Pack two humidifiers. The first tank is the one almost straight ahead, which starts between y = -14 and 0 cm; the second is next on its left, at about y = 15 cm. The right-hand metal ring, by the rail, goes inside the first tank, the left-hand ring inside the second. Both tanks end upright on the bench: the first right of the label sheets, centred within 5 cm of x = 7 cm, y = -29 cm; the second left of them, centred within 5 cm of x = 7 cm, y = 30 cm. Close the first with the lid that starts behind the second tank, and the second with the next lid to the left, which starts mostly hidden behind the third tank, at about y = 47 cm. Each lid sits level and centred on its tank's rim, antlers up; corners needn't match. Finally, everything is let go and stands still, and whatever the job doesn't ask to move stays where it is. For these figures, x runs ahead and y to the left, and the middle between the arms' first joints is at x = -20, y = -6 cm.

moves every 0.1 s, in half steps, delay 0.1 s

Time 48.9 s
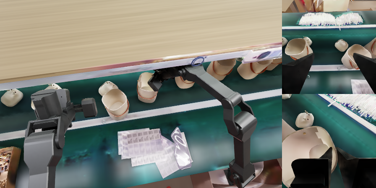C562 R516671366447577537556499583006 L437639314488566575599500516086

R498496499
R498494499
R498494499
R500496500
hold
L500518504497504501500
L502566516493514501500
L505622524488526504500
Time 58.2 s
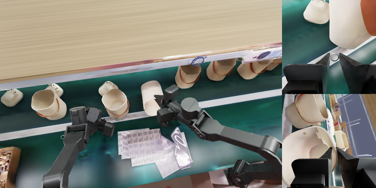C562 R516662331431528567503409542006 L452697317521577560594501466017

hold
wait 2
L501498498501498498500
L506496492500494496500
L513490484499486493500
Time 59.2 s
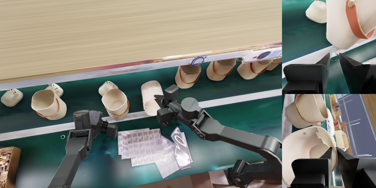C562 R516662331431528567503409542006 L456693312518576563598492481017

L527482461502466475500
L523484460501466472500
L521486459501466470500
L518488462503468471500
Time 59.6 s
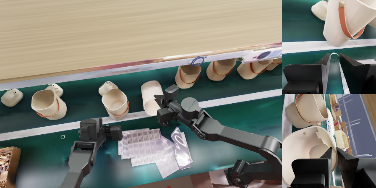C562 R516662331431528567503409542006 L461689304515572567597476504017

L515492465504470474500
L510494470504474476500
L508496475503478477500
L507498483501484483500
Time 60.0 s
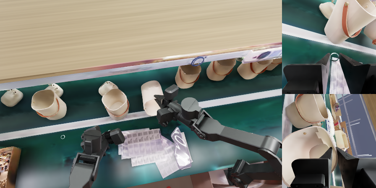C562 R516662331431528567503409542006 L464688298513568572589460522017

L504500491502490490500
L502498496
hold
hold
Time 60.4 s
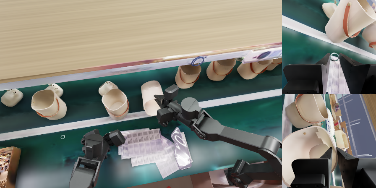C562 R516662331431528567503409542006 L465687296512566574585454527017

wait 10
L507496505498498495500
L513492510498494488500
L521488513499490482500
L525486517498488478500
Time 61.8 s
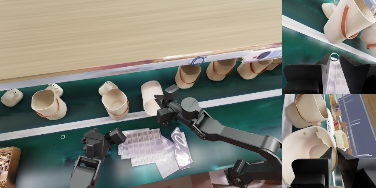C562 R516662331431528567503409542006 L466686298514566574582450530017

L532482522497488471500
L538480524496486468500
L544480525495484465500
L552478526495484461500
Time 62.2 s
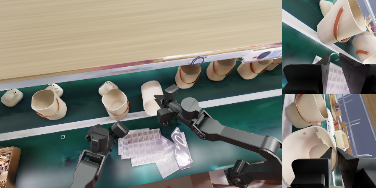C562 R516662331431528567503409542006 L473682302519564574567436538017

L554478527493482460500
L558478526492482458500
L561480525492482458500
L562480523489484459500
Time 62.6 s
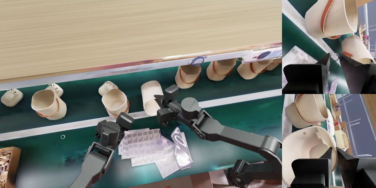C562 R516662331431528567503409542006 L484678308526561575542423548017

L562482522489484459500
L561484519488486460500
L561488515487486462500
L557490513489488465500
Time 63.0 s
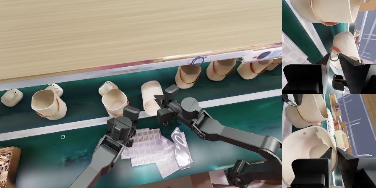C562 R516662331431528567503409542006 L497674312534558574513419557017

L553492509489490469500
L544492508489492474500
L536494506491492479500
L527498503494494484500
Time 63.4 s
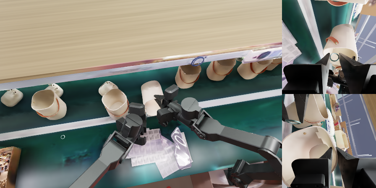C562 R516662331431528567503409542006 L507672314540556573493423563017

L517500501495496491500
L506502500
hold
hold
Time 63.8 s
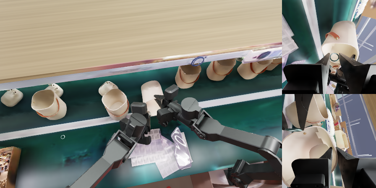C562 R516662331431528567503409542006 L510672314541555573487425565017

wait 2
L505508509
L512510518
L513510525
L512508522
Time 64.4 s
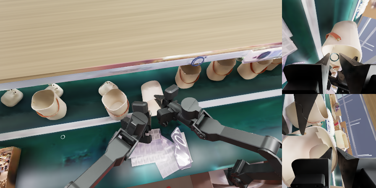C562 R516662331431528567503409542006 L511674317540556573487425565017

L511512520
L514516519
L511512515
L508508512
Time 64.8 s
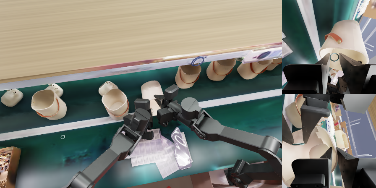C562 R516662331431528567503409542006 L513676321540556573487425565017

L508508512
L505506509501500498514
L503502503500500500509
hold
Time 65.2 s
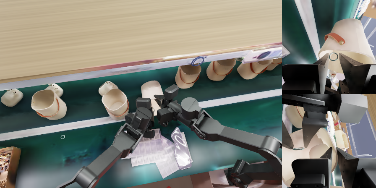C562 R516662331431528567503409542006 L514678322540555573486425565026

L499500502500500500495
hold
hold
hold
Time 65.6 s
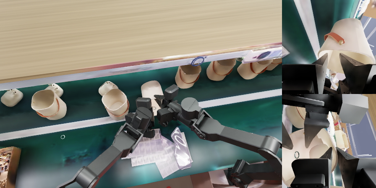C562 R516662331431528567503409542006 L514678323540555573487425565026

hold
L494494493
L488488482
L486486481
L488490486
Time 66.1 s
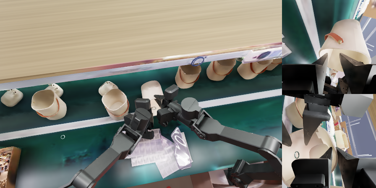C562 R516662331431528567503409542006 L513676321540555573487425565026

L491492490
L491492490
L490494492
L492496492
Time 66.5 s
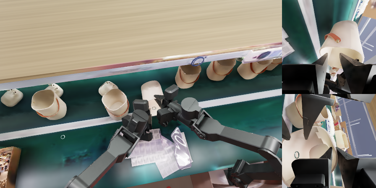C562 R516662331431528567503409542006 L511675319540555573486425565026

L494496493
L492486482
L489478469
L492484477
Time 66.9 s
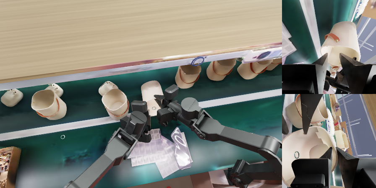C562 R516662331431528567503409542006 L510672316541555573487425565026

L496494494
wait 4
R504502502497502501495
R516502509489508506495
R531502515479516513495
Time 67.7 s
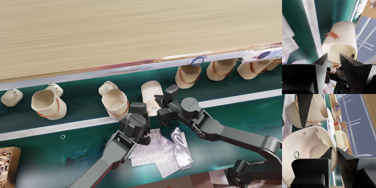C562 R516662331431529567504410543006 L509671314541555573487425565026

R544502520471524518495
R553506524465530522495
R561506525461534525495
R566504523460536529495
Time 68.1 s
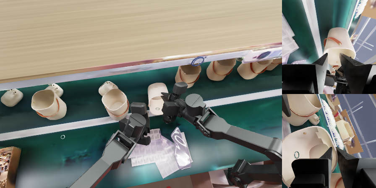C562 R525663335440535572524422558006 L509671314541555573487425565026

R566504519463536528495
R561504515467534527495
R553504509473530523495
R541502506480524518495
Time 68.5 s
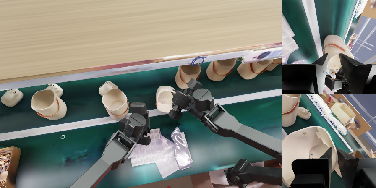C562 R538663339452544576552444565006 L509671314541555573487425565026

R526502504488516512495
R510500502496506505495
hold
hold
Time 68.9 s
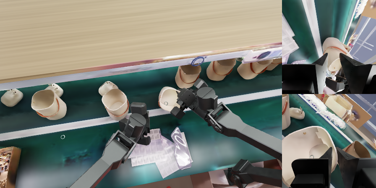C562 R543664339456546577562453563006 L509671314541555573487425565026

hold
hold
R504500500497502501495
R518504492490510504495
R538508481480520511495
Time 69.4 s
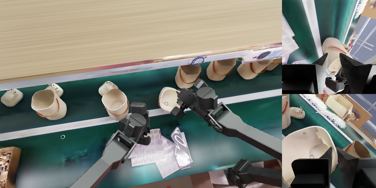C562 R543664339457547577562454563006 L509671314541555573487425565026

R557516472472530516495
R572520463466538519495
R580522453466544520495
R588522445466550520495
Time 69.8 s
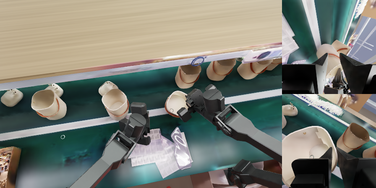C562 R555666333469558575580473554006 L509671314541555573487425565026

R590524440466552520495
R587524436468550519495
R579522440475548518495
R568518446479542513495
